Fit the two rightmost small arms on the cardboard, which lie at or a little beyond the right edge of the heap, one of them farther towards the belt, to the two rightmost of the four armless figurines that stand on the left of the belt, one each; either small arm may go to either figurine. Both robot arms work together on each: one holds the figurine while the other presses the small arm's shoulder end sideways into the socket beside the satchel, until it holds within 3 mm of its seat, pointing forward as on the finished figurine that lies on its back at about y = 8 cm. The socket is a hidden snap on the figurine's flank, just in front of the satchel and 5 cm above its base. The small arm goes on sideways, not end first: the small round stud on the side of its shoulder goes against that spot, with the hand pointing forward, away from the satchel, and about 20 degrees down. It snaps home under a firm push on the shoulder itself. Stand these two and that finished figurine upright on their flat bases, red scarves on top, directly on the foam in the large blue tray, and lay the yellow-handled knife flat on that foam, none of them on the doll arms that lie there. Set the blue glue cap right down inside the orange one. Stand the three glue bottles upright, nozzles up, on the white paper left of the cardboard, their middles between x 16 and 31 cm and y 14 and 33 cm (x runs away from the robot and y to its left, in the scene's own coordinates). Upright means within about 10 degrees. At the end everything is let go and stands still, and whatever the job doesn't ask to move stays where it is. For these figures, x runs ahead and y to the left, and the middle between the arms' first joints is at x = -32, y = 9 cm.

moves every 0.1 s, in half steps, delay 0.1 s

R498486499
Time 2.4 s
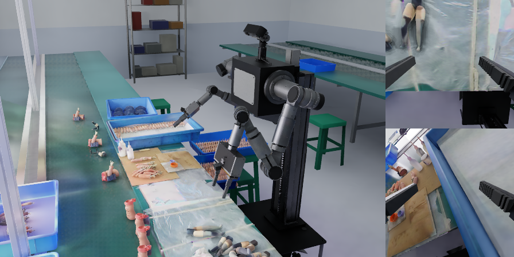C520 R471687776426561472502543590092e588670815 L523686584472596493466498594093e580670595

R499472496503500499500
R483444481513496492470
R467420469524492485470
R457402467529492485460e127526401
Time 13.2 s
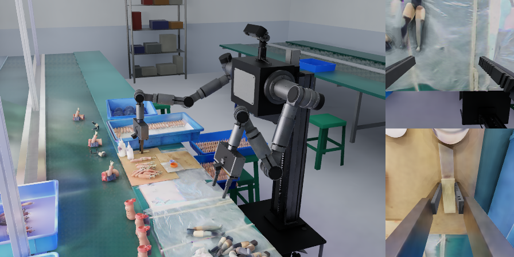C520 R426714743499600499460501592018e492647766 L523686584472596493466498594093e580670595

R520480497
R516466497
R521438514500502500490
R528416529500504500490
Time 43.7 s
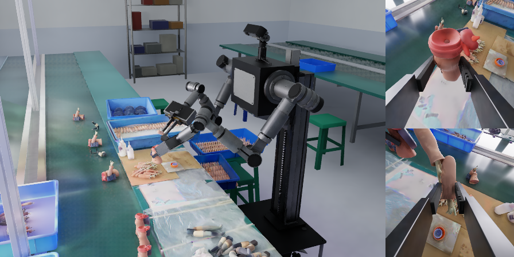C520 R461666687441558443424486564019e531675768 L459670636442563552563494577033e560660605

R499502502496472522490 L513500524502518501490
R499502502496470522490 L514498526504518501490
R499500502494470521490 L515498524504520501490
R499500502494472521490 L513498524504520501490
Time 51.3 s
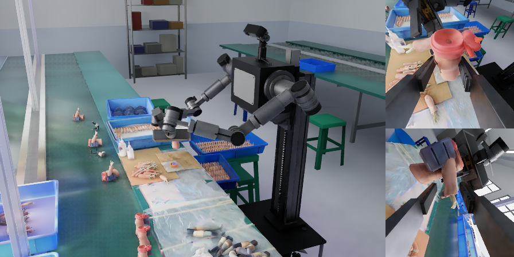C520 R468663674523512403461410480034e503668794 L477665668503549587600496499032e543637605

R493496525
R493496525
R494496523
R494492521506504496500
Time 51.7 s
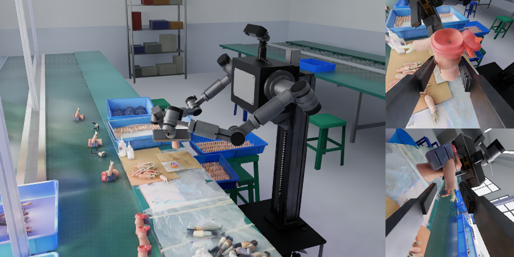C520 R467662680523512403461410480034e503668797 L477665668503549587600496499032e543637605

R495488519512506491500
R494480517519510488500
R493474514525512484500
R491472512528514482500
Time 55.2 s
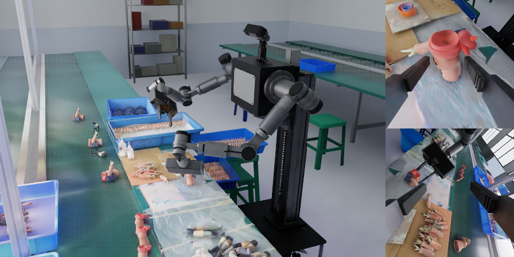C520 R464650687513543411432438461066e489655804 L495706652513569571598499483051e554651598

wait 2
L498486487
L496472471
L491454450500496500500
L487440436500492500500
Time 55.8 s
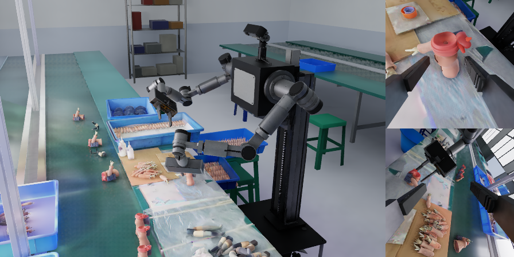C520 R464650687513543411432438461066e489655804 L494702648513569571599499483051e554650596

L489452443498478499500
L493466455497468497500
L497478461495464496500
L497480463495462496500
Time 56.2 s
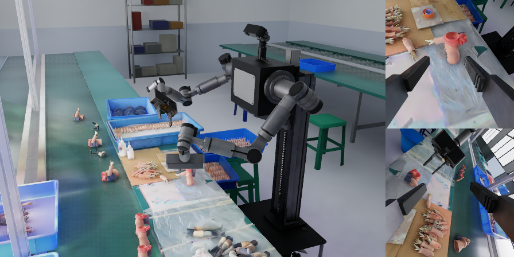C520 R464650687513543411432438461066e489655804 L492691637499570571600497504051e559652589

L497482463495462496500
L497480463495462496500
L497480463497462497500
L497480463497462497500
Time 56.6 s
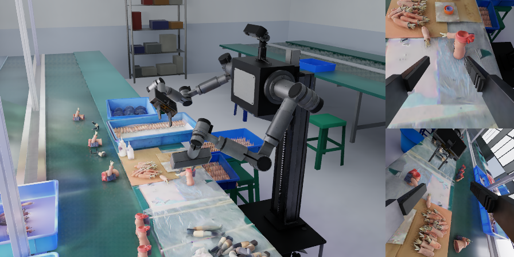C520 R464650687513543411432438461066e489655804 L491687630484572567595494529051e567657586

L495480462495462496500
L495478462494462498500
L497478463494462498505
L497480463495462496505
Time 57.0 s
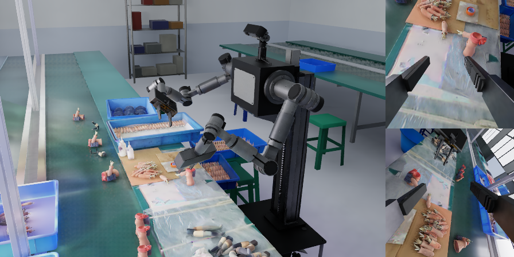C520 R464650687513543411432438461066e489655804 L490682622467575558583493556052e572661585

L495480462497464497500
L495478462497464497500
L497478463495462496500
L497478463495462496500
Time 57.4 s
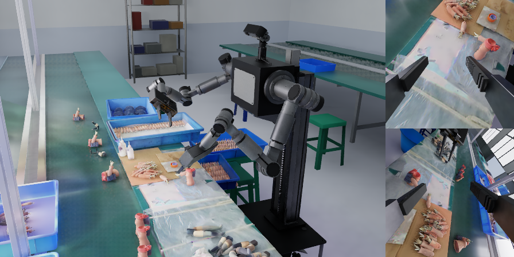C520 R464650687513543411432438461066e489655804 L489677614455577544563493577055e575663586

L495478462495462496500
L494478464495462496500
L494476464494462498500
L497476463494462498500
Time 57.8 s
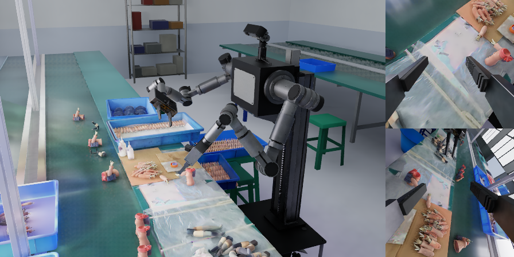C520 R464650687513543411432438461066e489655804 L488673606447581527538494592055e573663588

L497476463495462496500
L495476462495462496500
L495476462494464498505
L497476463497462497505
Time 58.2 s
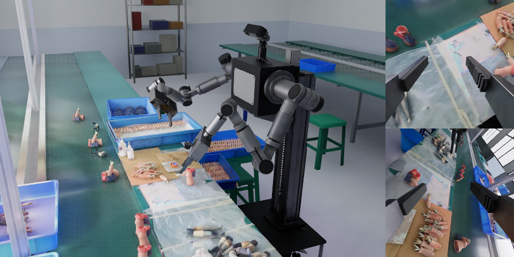C520 R464650687513543411432438461066e489655804 L487669598445583508510497599057e569661590

L497482473497472497500
L498486482496482499500
L499492491498492499500
hold
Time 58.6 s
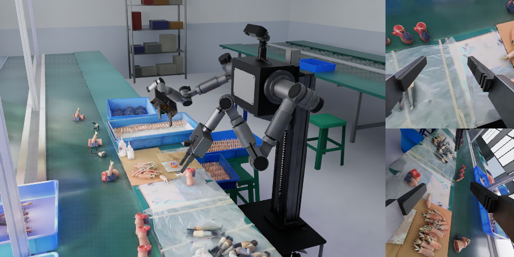C520 R464650687513543411432438461066e489655804 L486665593445584497492499600060e564659591

hold
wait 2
R501506496503500499500e500500494
R507522481509502493500e501504475
R514544462516506485500e505508451
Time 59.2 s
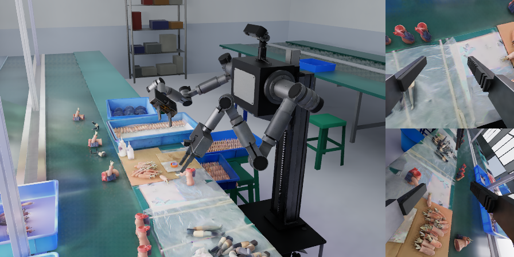C520 R464651686512545412431440460066e489655802 L486665593445584496491499600060e564658591

R525564447523508478500e511512429
R538576437528512474500e517512412
R548582432533514474500e523510402
R558584434537514475500e531506396
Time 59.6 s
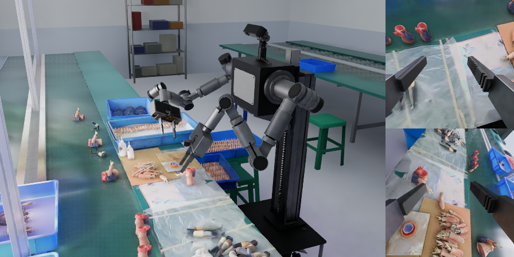C520 R470666675515559420419460456066e492657787 L486665593445584496491499600060e564658591

R569580440539516474500e537502397
R574572448538518478500e541498404
R571560457534516483500e543496416
R562548469529514485500e540494430
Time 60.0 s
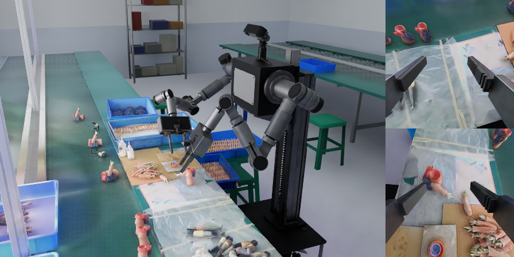C520 R483683664517576437409488461066e499657767 L486665593445584496491499600060e564658591

R550532480523512489500e532494448
R532518488515506495500e520496469
R515506495e509498488
hold
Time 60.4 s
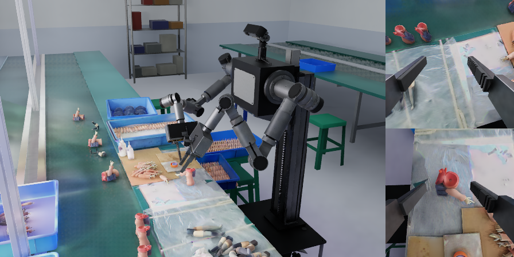C520 R493689659519583447406500465066e505656757 L486665593445584496491499600060e564658591

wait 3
R500504500
R501508498
R502514494498498499500
R503518491498496499500
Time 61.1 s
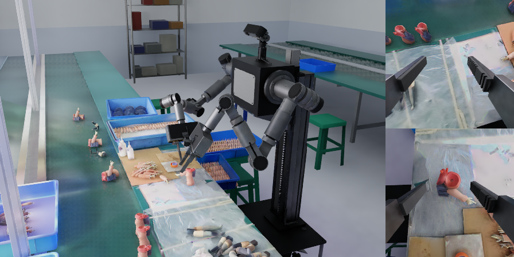C520 R493690659520583448406501466066e505656757 L486665593445584496491499600060e564658591

R504520489500494500500
R504520489501494498500
R504520489
R504522489498496499500e516504491
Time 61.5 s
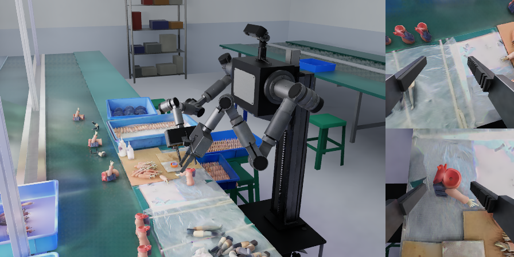C520 R493695658522583449407502463066e506656756 L486665593445584496491499600060e564658591

R506520489e519506490
R507520488
R507518488
R506518489
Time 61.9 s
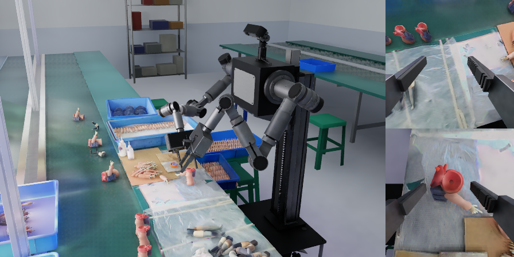C520 R494699655523582448408501461066e508657754 L486665593445584496491499600060e564658591

R503512492
R501506496
R501502498500500500460
R501500498500500500460
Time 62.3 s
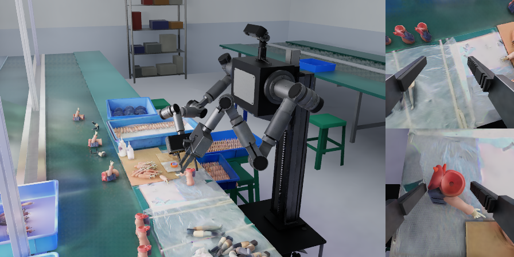C520 R495701654523582448408502461061e509657754 L486665593445584496491499600060e564658591

R501500498500500500460
R500500500500500500460
R500500500500500500460
R500500500500500500460
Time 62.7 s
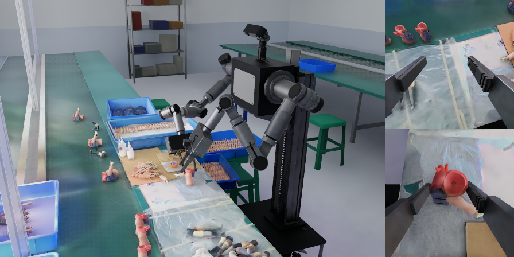C520 R495701654523582448408502461050e509657753 L486665593445584496491499600060e564658591

R500480500
R500462500
R488430515500512500490
R478406532500524500490
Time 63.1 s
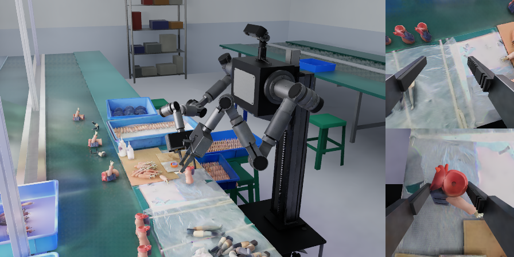C520 R495695654522582448407501463050e508656753 L486665593445584496491499600060e564658591

R470402542499532502490e495502507
R466406547499536502490e497498501
R476428536500528500490
R485450524500518500490
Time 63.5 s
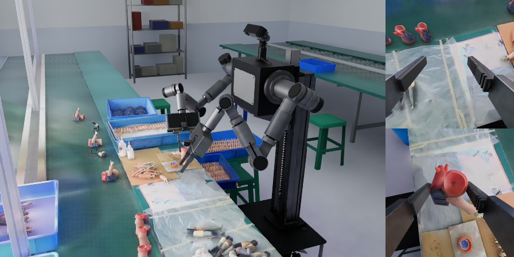C520 R489675662510582444401501484050e507656754 L486665593445584496491499600060e564658591

R491476512500508500490
R497494503
hold
hold
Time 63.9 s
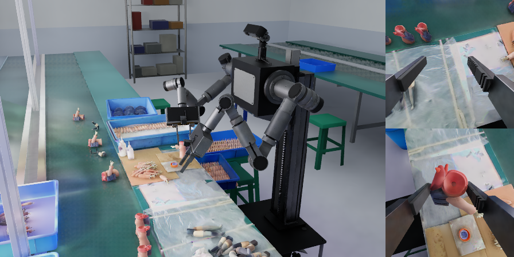C520 R488671665507582443400501490050e505654755 L486665593445584496491499600060e564658591

hold
R481504512502502501490e495500507
R430514547503508499490e480502527
R367526597505518498490e463504555
R320532650507526498490e449504582
R298530699505528498490e444500603
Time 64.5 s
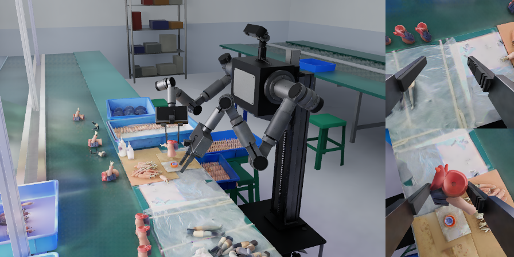C520 R468674679502583445400502499050e500655763 L486665593445584496491499600060e564658591

R300524740503530497490e445494618
R321512767503532499490e451488629
R355498773499532502490e461482631
R391486760497528503490e475480623
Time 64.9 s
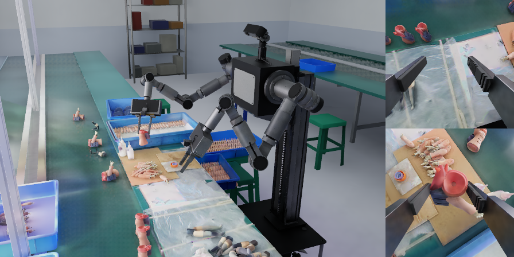C520 R429678730491585447402502520050e490653786 L486665593445584496491499600060e564658591

R425480726496522505490e483476606
R455480671496516505490e492480582
R478486603497510503490e497486550
R492494540e498494518
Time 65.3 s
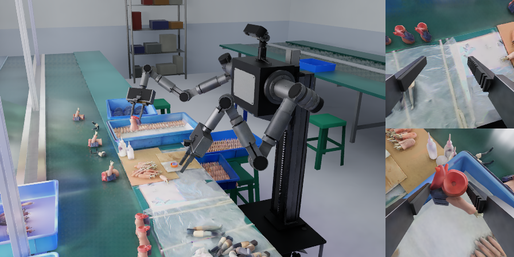C520 R414674773480583447406500535050e487649806 L486665593445584496491499600060e564658591

R499498508
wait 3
R500504500
R500508500
R500516500
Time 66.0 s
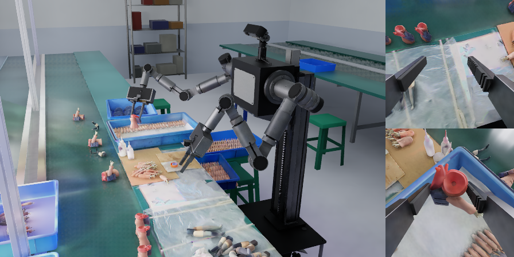C520 R414674776480583447406500535050e487649808 L486665593445584496491499600060e564658591

R502522501
R501526503500502500490
R501526503
R502524501
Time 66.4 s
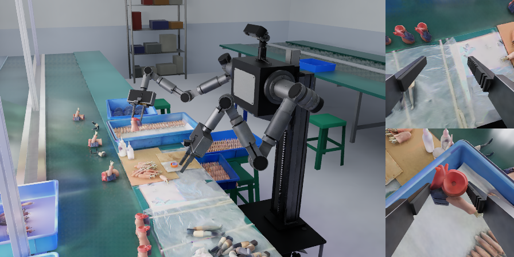C520 R415679776480583448407500536050e489652808 L486665593445584496491499600060e564658591

R502524501500502500490
R501524503
R501526503500502500490
R500526500
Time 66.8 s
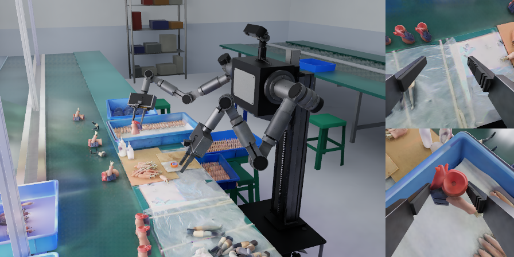C520 R415684776480583448407500537050e491654809 L486665593445584496491499600060e564658591

R502526501499502502490
R501524503
R501524503
R500524500498502499490
